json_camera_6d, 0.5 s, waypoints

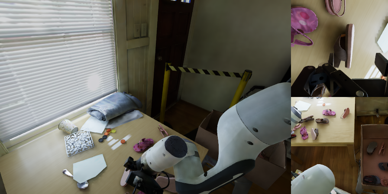R -53 352 655, -43 60 67, -85 -52 -8, 72. Camera 754, 3 -85 -52
{"arm": {"position": [-0.053, 0.352, 0.655], "rotation": [-0.307, 0.602, -0.737, -0.848, -0.525, -0.075], "gripper": 0.072}}

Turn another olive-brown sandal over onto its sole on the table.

{"arm": {"position": [-0.081, 0.411, 0.717], "rotation": [-0.355, 0.643, -0.679, -0.850, -0.524, -0.052], "gripper": 0.066}}
